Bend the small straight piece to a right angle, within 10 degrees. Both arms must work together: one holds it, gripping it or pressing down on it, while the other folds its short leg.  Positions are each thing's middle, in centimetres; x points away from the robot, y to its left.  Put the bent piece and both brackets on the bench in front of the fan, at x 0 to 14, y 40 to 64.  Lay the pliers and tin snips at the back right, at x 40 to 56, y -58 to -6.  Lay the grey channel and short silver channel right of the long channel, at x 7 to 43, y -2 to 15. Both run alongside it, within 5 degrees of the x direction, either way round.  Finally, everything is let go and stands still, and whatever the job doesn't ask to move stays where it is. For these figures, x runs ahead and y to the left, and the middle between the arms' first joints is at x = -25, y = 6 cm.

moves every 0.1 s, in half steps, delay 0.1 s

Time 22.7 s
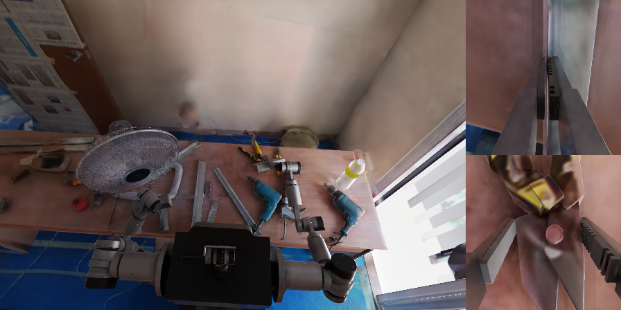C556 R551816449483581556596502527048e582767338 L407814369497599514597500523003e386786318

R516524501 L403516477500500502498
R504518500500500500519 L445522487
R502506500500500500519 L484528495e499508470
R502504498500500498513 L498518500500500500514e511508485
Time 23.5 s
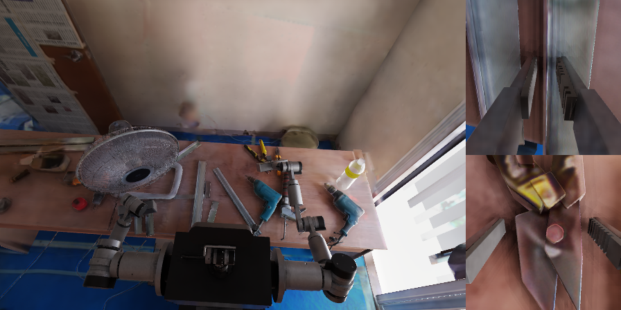C556 R556818450487582556598500522066e584766339 L391819366496599514597501522016e376786307

hold
R502476496 L510478500500502500500
R504450492 L520454501502504500500
R495424476502492504500 L567458515508510500500
R486408461504484506500 L607474525510516502500
R467416430509468512500 L625482526510520502500
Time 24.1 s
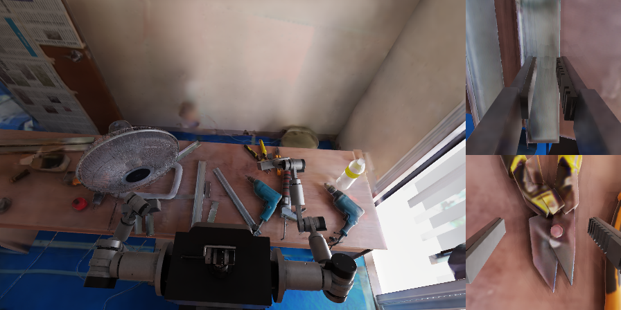C556 R554806446484581557596501526066e585768337 L401813367497599517598501517016e381786313

R447428406513456517500 L627484524510520500500
R445456395513452519490 L631486518508518500505e590500532
R443474395515450517490 L633488514506516500505e597496527
R445494395515448517481 L633488510504516498506
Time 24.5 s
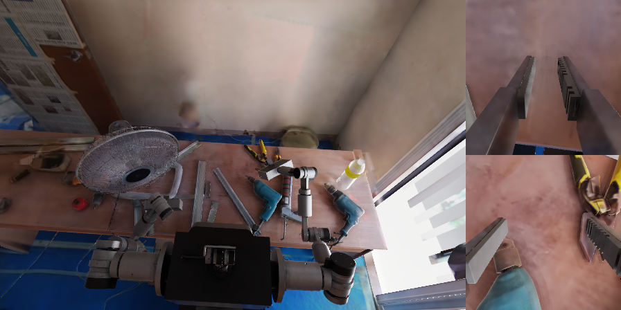C556 R543792427456572554582507556060e591776328 L428810371499597523600500504019e397786321

R445506395513448519485 L633488510504518498500
R447512394513450519478e507536436 L633488510504518500506
R445510395513450519483e501530442 L633486510504516500500
R445510393513450519478 L627486508504516500505e594476503
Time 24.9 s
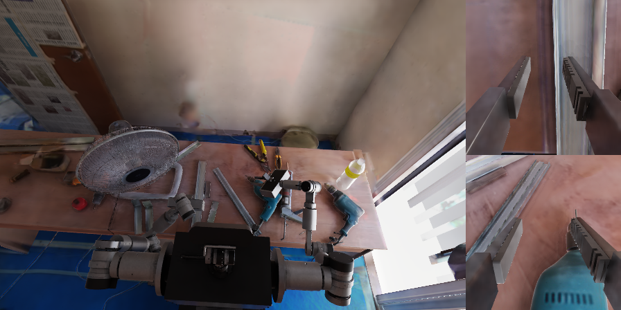C556 R532793405429559539553508584036e594784316 L456808373502597525600500491027e415783326

R445508393513450519483 L621488508504516500500e592476494
R441518397513452519482 L590490504502510498500
R439526399513452517488 L560492503502508498500
R440546421507468512488 L528498503
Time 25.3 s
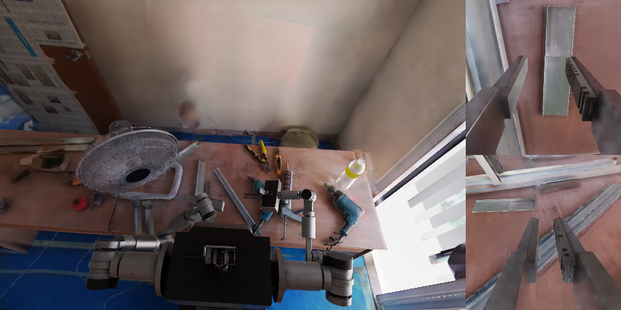C556 R520796383412545515518503598010e593788307 L477806374505596527598500482030e431779327

R443562445502484506493 L508500500e517500487
R456560466500494504500 Le517502483
R467548482
R484526493
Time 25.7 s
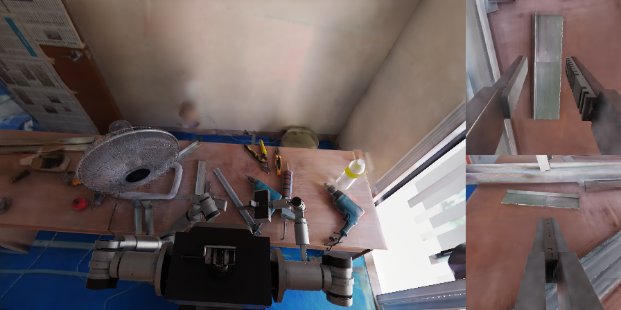C556 R509808372409540505506501600000e589790301 L480806375506596528598500480030e433778326

R496506496
hold
hold
hold
L492514490494500502493
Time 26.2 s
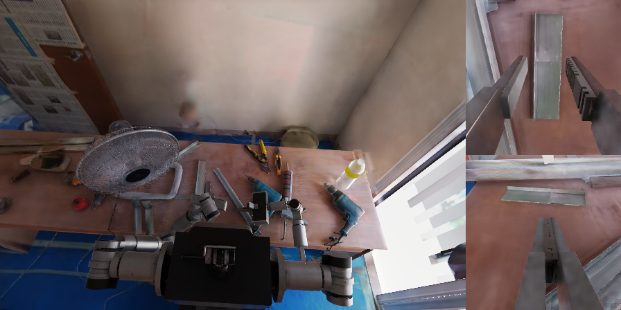C556 R507810371409540505506501600000e588790299 L480806375506596528598500480030e433778325

L483528483488500503493
L479536477486500503487
L479540475486500503490
L487536485492500502494e501514474
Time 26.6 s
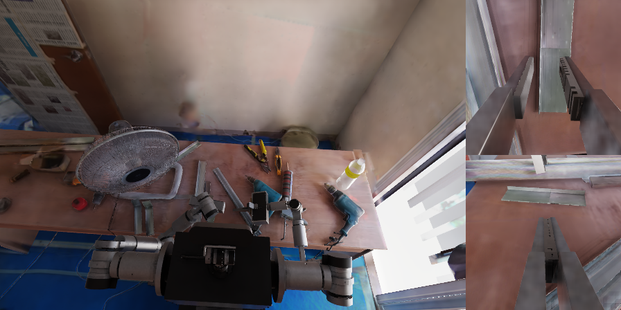C556 R507810371409540505506501600000e588790299 L477811371504598520598500480019e432780323

L494532494e503512474
L500526496
L500520498
L500516500
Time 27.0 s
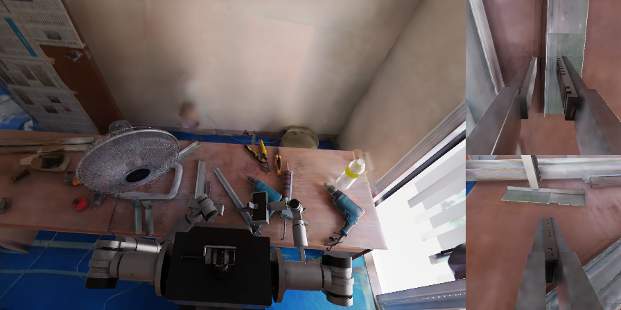C556 R507810371409540505506501600000e588790299 L476818370504598518598500480016e431782319

L500514500
L500508500498500500484
L500504500498500500484e511500487
L500500500500500500494e511500487
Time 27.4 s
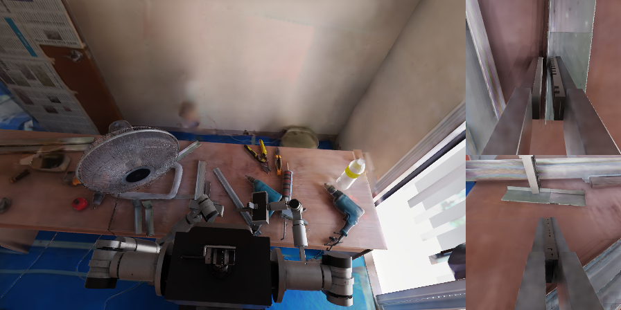C556 R507810371409540505506501600000e588790299 L475820370503598517598500480004e431783318

hold
hold
hold
L502478500
L504454502
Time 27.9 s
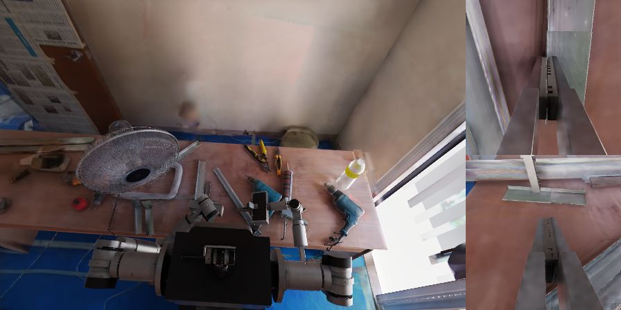C556 R507810371409540505506501600000e588790299 L475820369503599517598501481001e432782318

L506452504506520494500
L508458508510540490500
L506478508509548488500
L506492510511550485500
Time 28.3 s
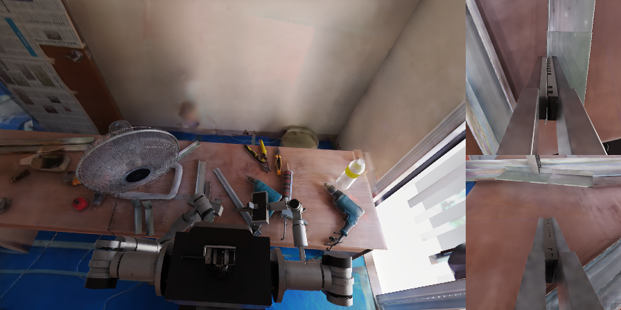C556 R507810371409540505506501600000e588790299 L477811370512597519592496462001e431782320

L504496508511550485500e456516498
L504496508509550488500e458512498
L504498508509550488500
L504498508511550485500
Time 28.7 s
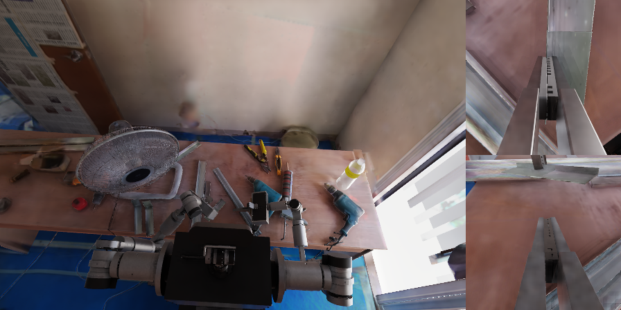C556 R507810371409540505506501600000e588790299 L478810372531593518566492426001e419784322

L504496508511550485500
L504496508511550487500
L504496508511550485500
L502498508509550486500
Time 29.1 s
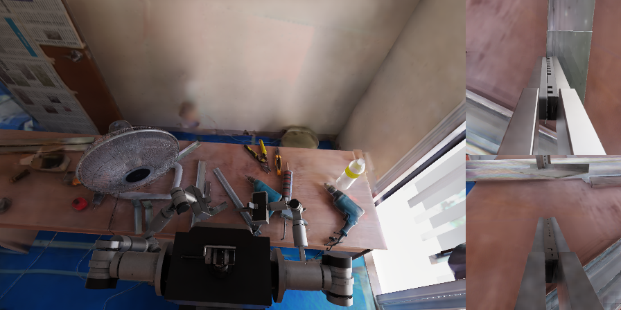C556 R507810371409540505506501600000e588790299 L480809373545589512537493407001e409785325

L502498508509550488500
L504496510511550487500
L502514508508534490500
L500532504504518494500
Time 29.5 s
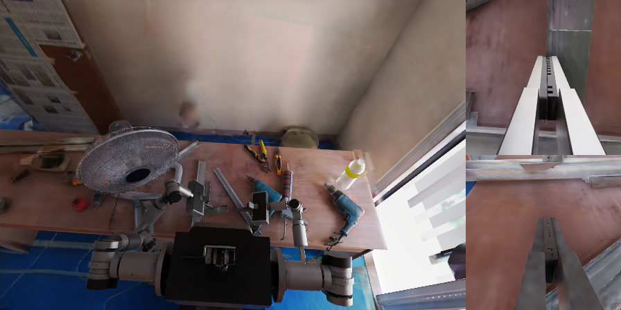C556 R507810371409540505506501600000e588790299 L481809375556583500501499400001e401782330

L500532500502508498500
L500526500
L500514500
Le510504496
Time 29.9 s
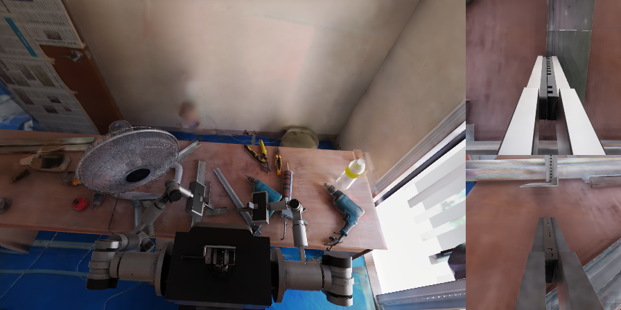C556 R507810371409540505506501600000e588790299 L481814375557582498495500400001e398783329

Le510502496
hold
hold
hold
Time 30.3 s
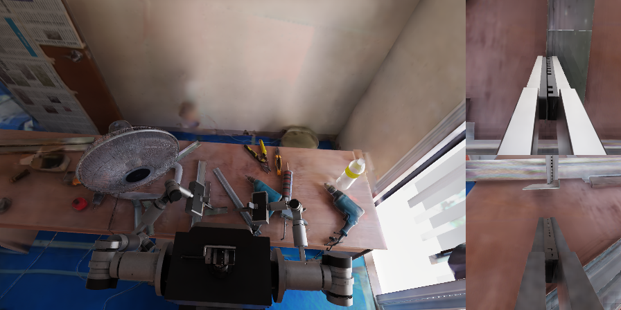C556 R507810371409540505506501600000e588790300 L481814375557582498496501400001e399783328

R480506501
R458510502
R456500500
R464492500
R476484501
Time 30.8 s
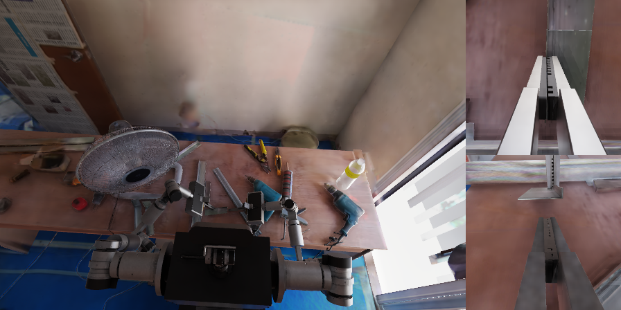C556 R501811371409540505506501600000e585790300 L481814375557582498496501400001e399783328

R484478503
R486476503
R484474501
R482476501
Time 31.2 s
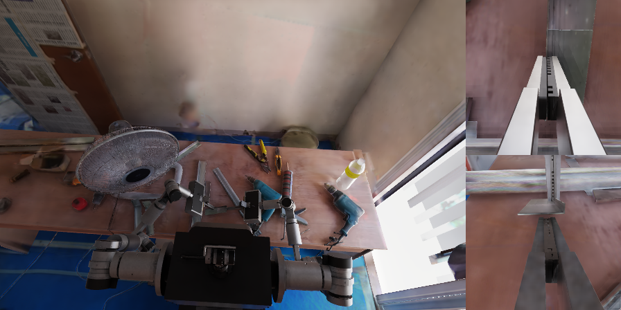C556 R498807372409541505506502600000e582790301 L481814376557582499496501400001e399783328

R480480501
R478482501
R476484503
R474488503
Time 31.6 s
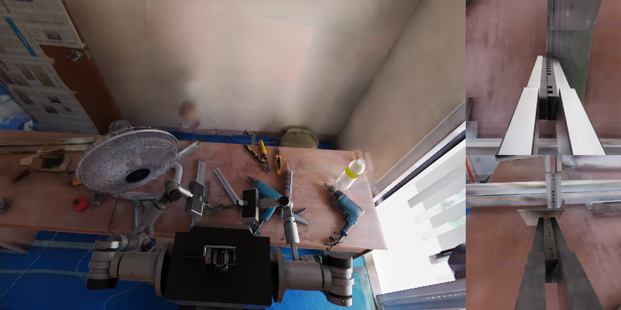C556 R494803372409541505506502600000e580789303 L481814376557582499496501400001e399783328

R472492501
R472496501
R472498501
R474502501
